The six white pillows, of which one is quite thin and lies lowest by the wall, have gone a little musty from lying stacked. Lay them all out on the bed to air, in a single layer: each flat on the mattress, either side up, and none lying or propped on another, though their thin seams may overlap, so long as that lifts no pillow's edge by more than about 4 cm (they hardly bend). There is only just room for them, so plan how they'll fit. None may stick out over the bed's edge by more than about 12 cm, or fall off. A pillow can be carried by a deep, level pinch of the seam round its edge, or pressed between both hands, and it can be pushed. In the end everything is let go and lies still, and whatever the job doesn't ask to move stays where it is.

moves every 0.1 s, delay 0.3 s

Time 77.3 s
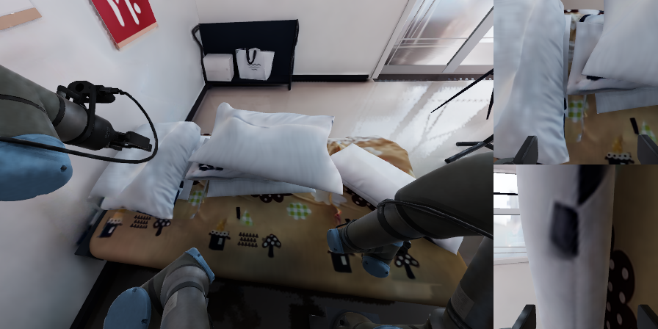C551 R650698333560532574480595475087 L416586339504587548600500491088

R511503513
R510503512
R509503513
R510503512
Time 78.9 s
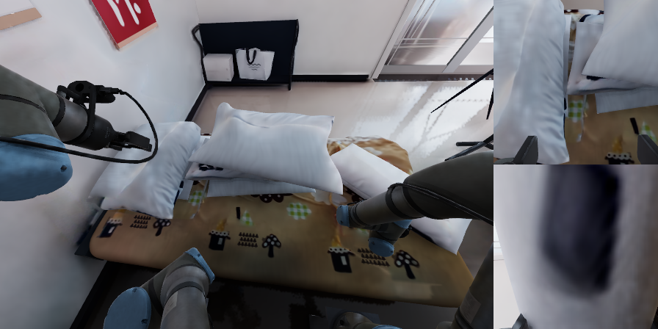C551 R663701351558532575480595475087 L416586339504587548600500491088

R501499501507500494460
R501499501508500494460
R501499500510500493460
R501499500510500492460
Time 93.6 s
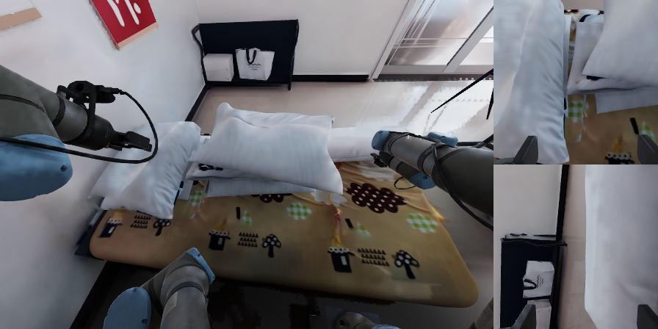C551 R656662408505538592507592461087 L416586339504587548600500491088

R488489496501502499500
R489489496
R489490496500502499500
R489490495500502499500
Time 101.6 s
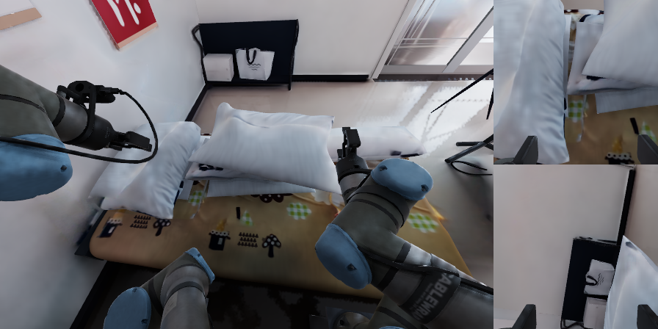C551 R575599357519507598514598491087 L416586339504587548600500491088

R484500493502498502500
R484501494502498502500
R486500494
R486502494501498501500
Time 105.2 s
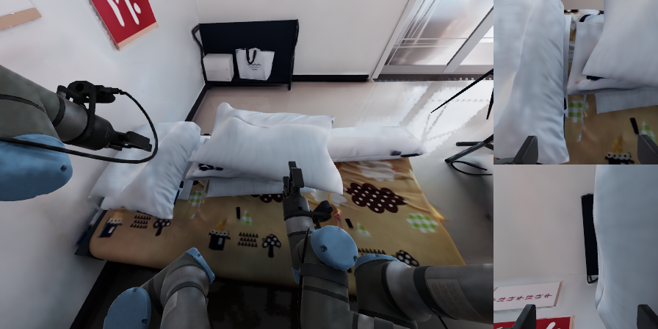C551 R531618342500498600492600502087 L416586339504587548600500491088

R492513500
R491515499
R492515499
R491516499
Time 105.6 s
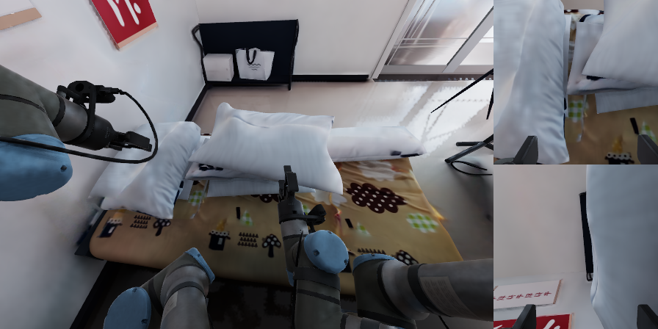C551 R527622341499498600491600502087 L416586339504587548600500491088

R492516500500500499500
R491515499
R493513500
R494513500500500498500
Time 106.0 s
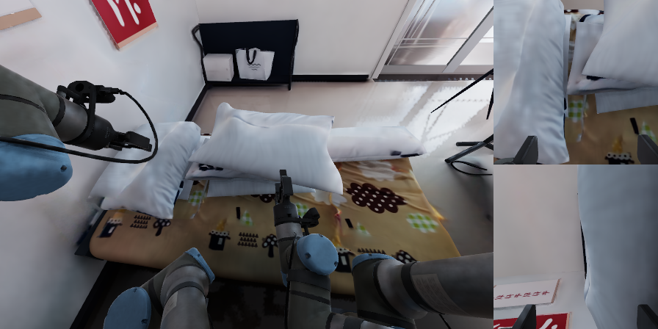C551 R524628341499498600491600502087 L416586339504587548600500491088

R495514501
R494516502500500497500
R494515502
R495514502
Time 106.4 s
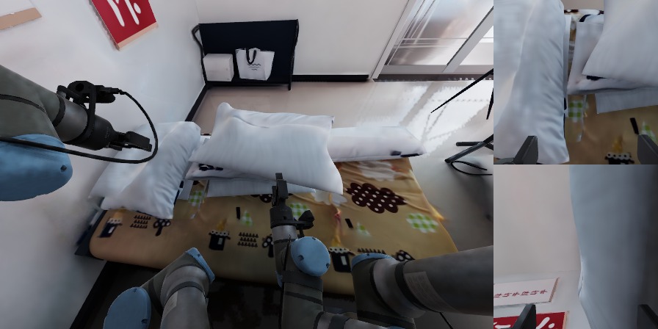C551 R522633341499498600493600502087 L416586339504587548600500491088

R496512501499500499500
R496511501499500498500
R496510501
R496509501
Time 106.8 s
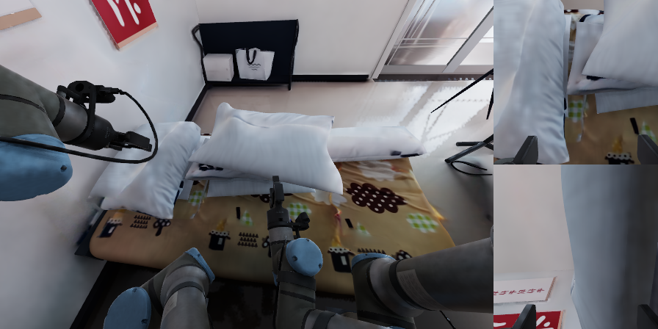C551 R520638342499498600494600502087 L416586339504587548600500491088

R497508501500501499500
R498507501
R498506501
R497506501500500499500
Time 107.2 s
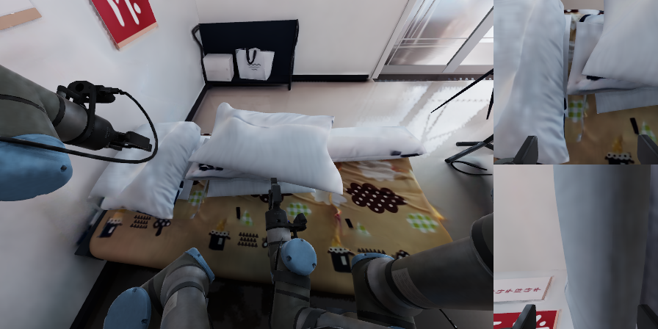C551 R518641342499498600496600502087 L416586339504587548600500491088

R498505501
R498505501
R498504501
R498505501500500499500
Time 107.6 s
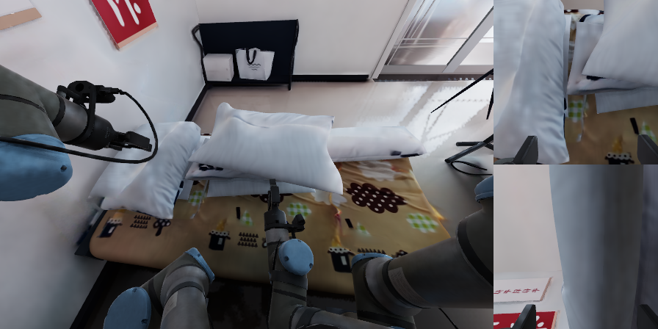C551 R518643342500498600497600502087 L416586339504587548600500491088

R499504501
R499504501
R499503501
R499503501500500499500
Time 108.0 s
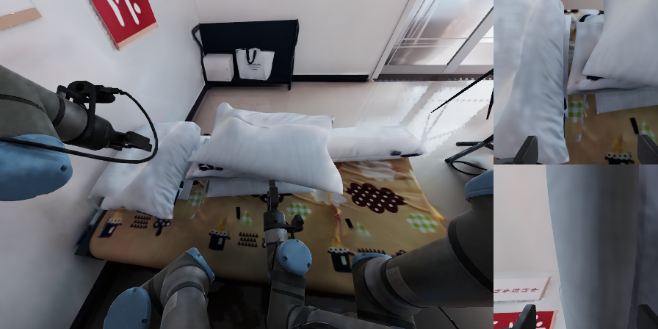C551 R517645343500498600498600502087 L416586339504587548600500491088

R499503501
R499503501
R499503501
R499503501
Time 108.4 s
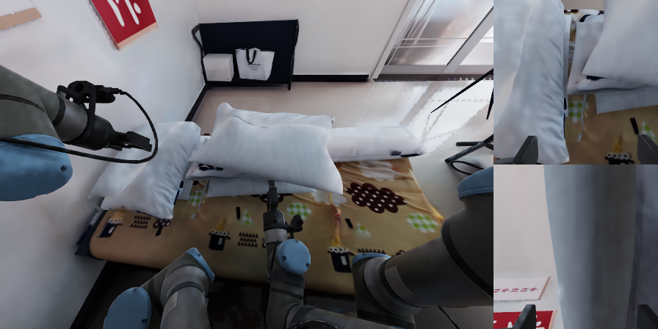C551 R517646343500498600498600502087 L416586339504587548600500491088

R499503501500500499500
R499503501
R499503501
R499503500
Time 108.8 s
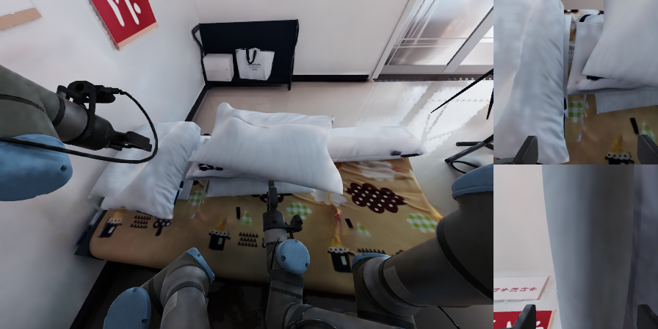C551 R517646343500498600499600502087 L416586339504587548600500491088

R499502500
hold
hold
hold
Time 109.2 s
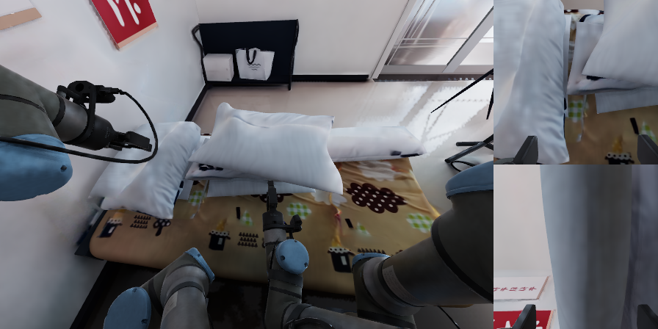C551 R517647343500498600499600502087 L416586339504587548600500491088

R500501506
R500500512
R500499517
R499499517
R499500517
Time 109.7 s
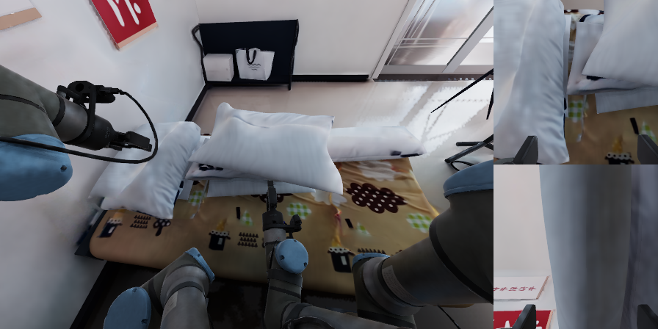C551 R517648345500498600500600502087 L416586339504587548600500491088

R500500517
R500500516
R500499514
R500500514
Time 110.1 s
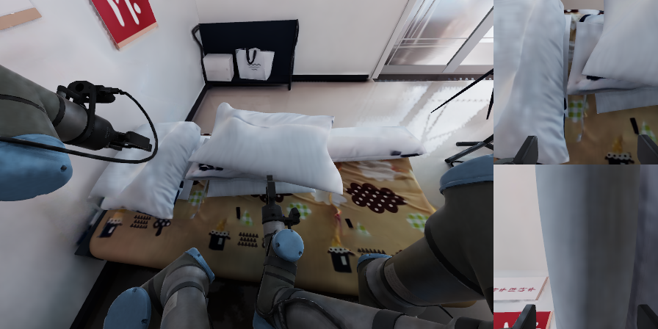C551 R516647350500498600500600502087 L416586339504587548600500491088

R500499515
R500500517
R500499517
R500500517
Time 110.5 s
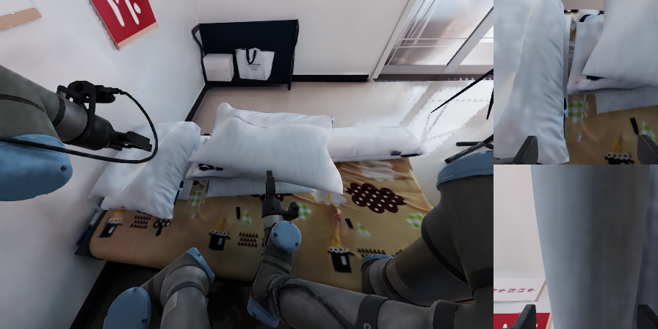C551 R516647356500498600500600502087 L416586339504587548600500491088

R500500516
R500500516
R500500515
R500500509500501500460
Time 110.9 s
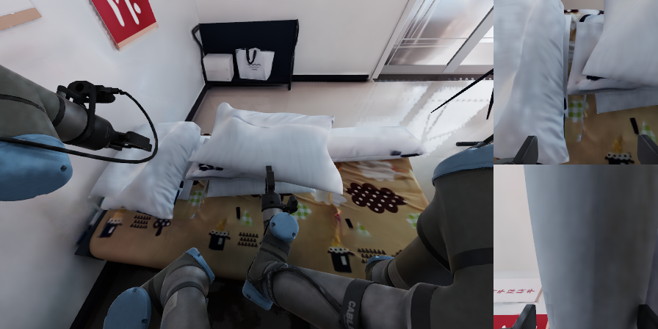C551 R516647362500498600500600502087 L416586339504587548600500491088

R500500504500501500460
R501500500500500500460
R500500500500500500460
R500500500500500500460
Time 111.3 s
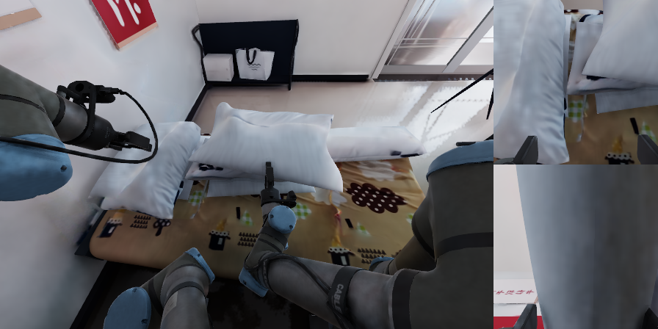C551 R516647366501498600500600502077 L416586339504587548600500491088

R500499500500500500460
R499500500500499500472
R499500500500500500478
R501500500500500500478
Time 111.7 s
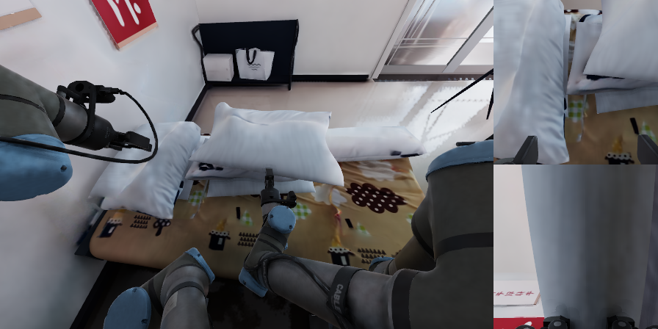C551 R517647366501498600500600502025 L416586339504587548600500491088

R501500500500500500479
hold
hold
hold
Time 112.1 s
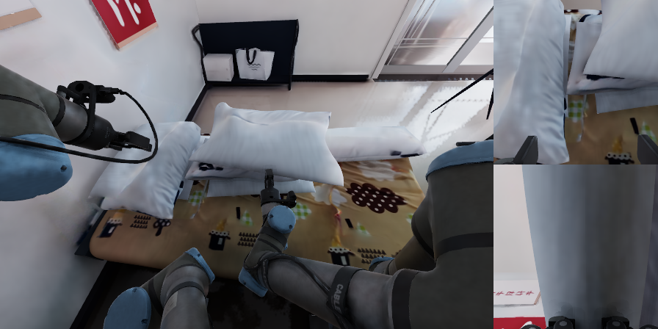C551 R516647366501498600500600502021 L416586339504587548600500491088

hold
R500494500
R500488500
R500483500
R499482501
R499487501
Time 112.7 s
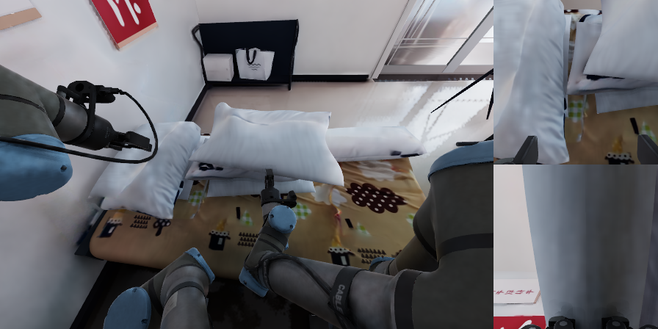C551 R517646366500499600500600501021 L416586339504587548600500491088

R499487501
R500487500
R500482500501500500490
R500482500
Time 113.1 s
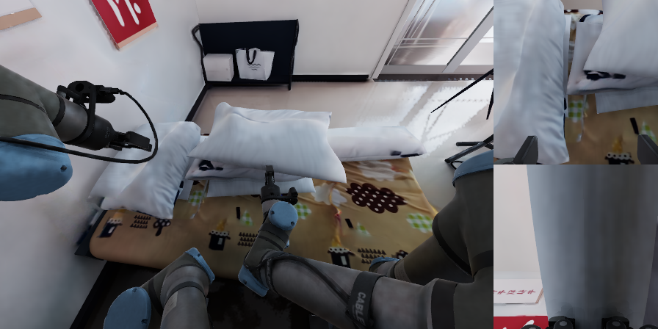C551 R517641366500499600500600501021 L416586339504587548600500491088

R499482500502500500490
R499483501
R499490501
R499495501
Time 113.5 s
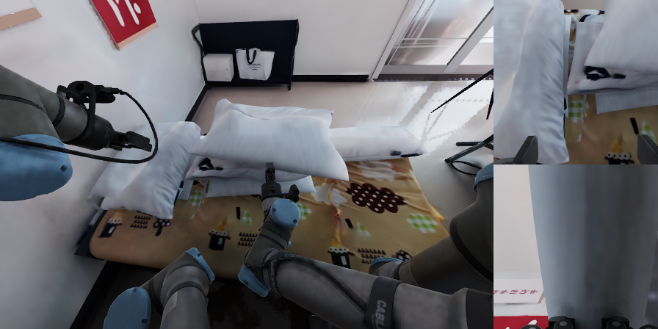C551 R517635366500498600500600502021 L416586339504587548600500491088

hold
hold
hold
hold
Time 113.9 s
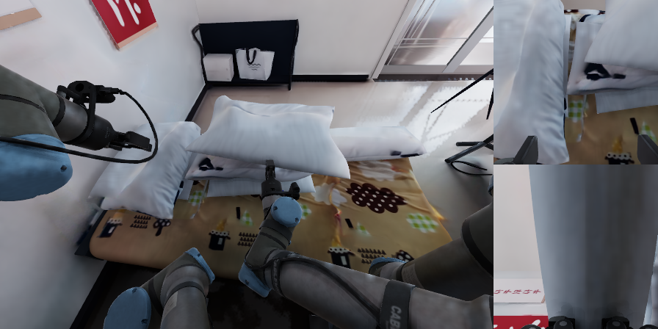C551 R517632366500497600500600503021 L416586339504587548600500491088

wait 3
R505496500
R521485500501501501490
R544470498501502501490
R566458494501503502490
R581452487501503502490
R591452479502503503490
R595456471502504502490
R592464464502504502490
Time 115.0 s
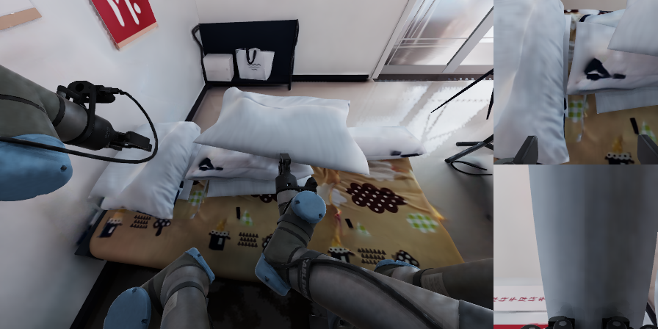C551 R537618364503495600498600505021 L416586339504587548600500491088

R583473460502503502490
R570481461502502502490
R553488467502502502490
R532494478
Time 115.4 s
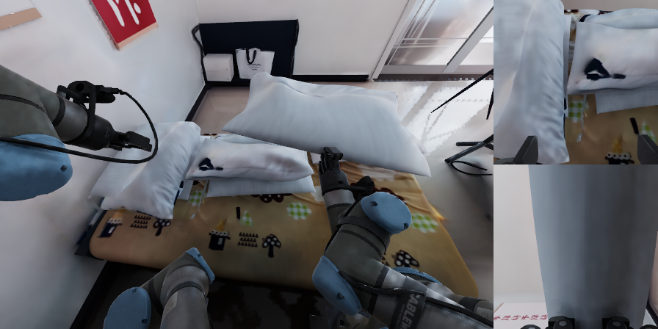C551 R567605354507493599496600507021 L416586339504587548600500491088

R514499490
R503501498
hold
hold
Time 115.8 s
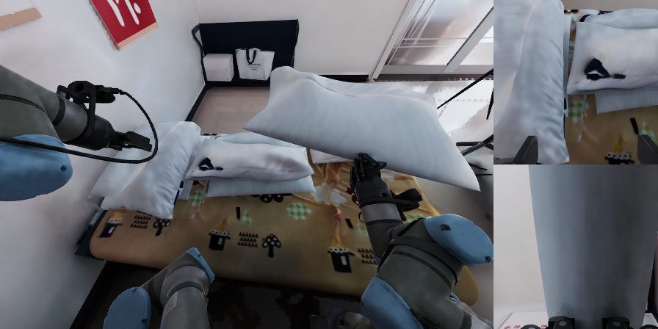C551 R585601343510491599494599509021 L416586339504587548600500491088

hold
R501503500499501500490
R504510502498504501490
R509520505496507502490
R514530507494511503490
R519536505493514504490
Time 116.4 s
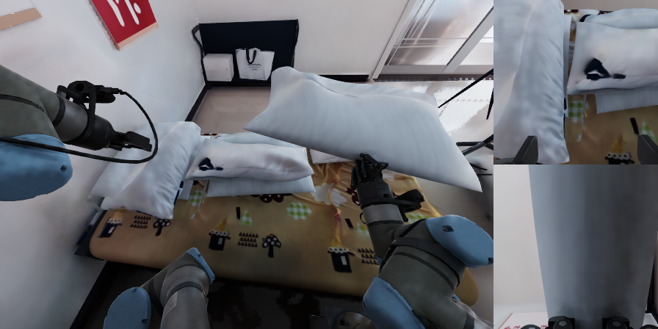C551 R585601343511492599494599509021 L416586339504587548600500491088

R522541502493518504490
R526544497494520503490
R528544492495522502490
R529541485496523501490
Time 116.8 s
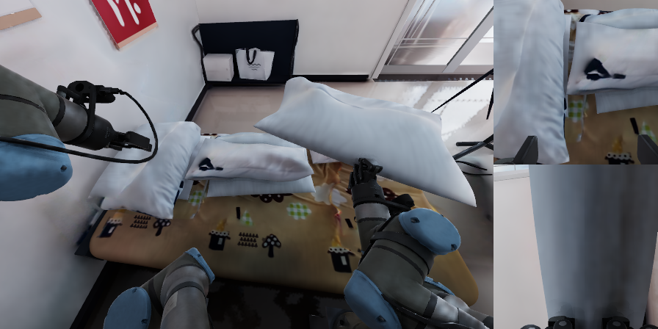C551 R592614345528501596490599502021 L416586339504587548600500491088

R528536479498523499490
R527530473500523498490
R526524469503522496490
R522517467504521495490
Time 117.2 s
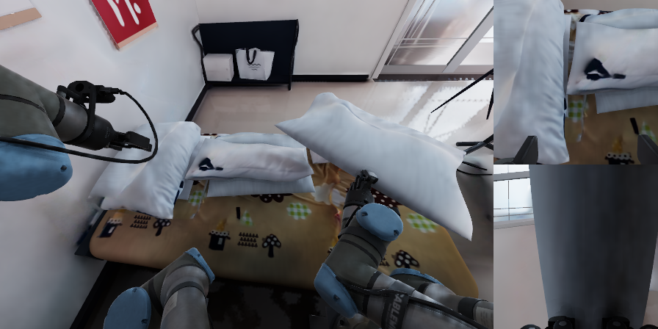C551 R601627341551506586488599500021 L416586339504587548600500491088

R519511467505519494490
R515506469505516494490
R511503473505513495490
R507501479504509495490
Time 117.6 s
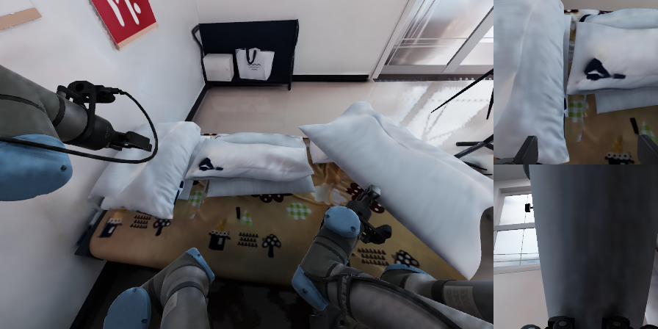C551 R609636330573501569494600506022 L416586339504587548600500491088

R504500487503506497490
R502500494501502498490
R501499498
hold
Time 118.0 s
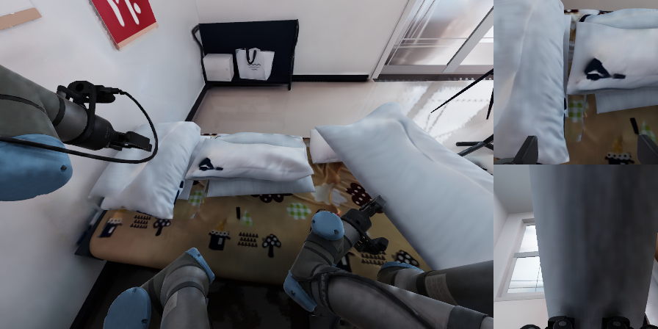C551 R613637321583491556502599513022 L416586339504587548600500491088

hold
hold
hold
R501503500500501500490
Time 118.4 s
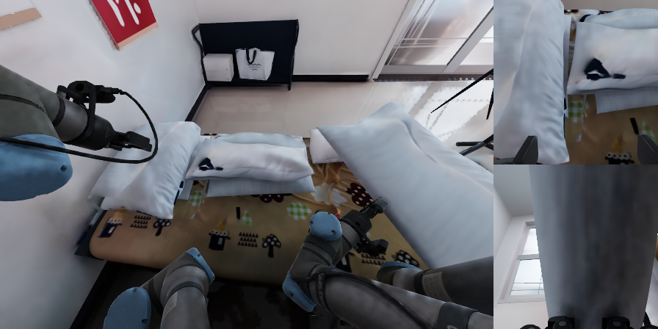C551 R614637320583491556502599513022 L416586339504587548600500491088

R505510501499504499490
R511522502499508499490
R518534503498511499490
R524546502497513499490
R531555499496514499490
R537561495496515498490
R541564490497515499490
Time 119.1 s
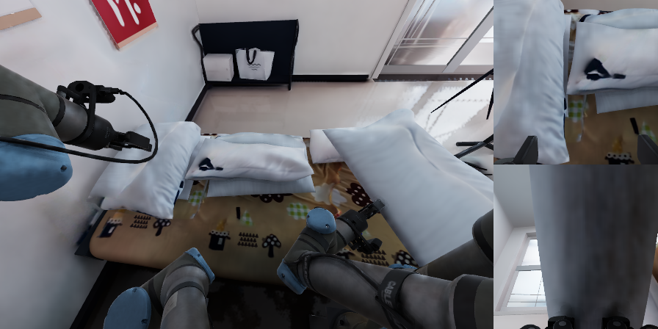C551 R619648321589491545504599510022 L416586339504587548600500491088

R541563486497515499490
R538557483497513499490
R531546484497510499490
R520529488498506500490
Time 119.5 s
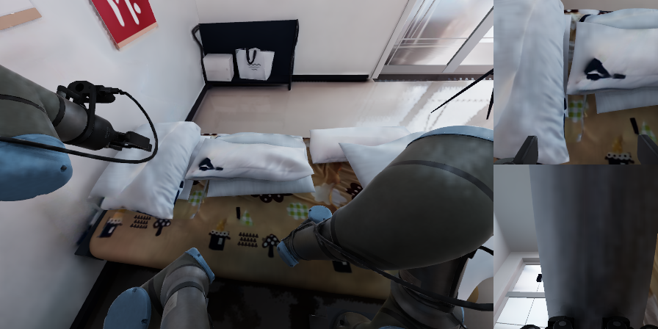C551 R633670318596492528507600505022 L416586339504587548600500491088

R509513494
R502503499
hold
hold
